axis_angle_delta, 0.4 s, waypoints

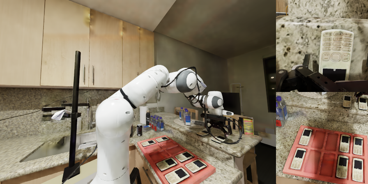R 732 -220 150, 0 0 -100, 25 97 0, 86. Camera -126 -287 467, 65 76 5, 76 -65 -1

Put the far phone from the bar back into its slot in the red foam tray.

position: 0.2 -0.2 -1.6; rotation: -0.01 -0.10 -1.00 1.5; gripper: 8.6
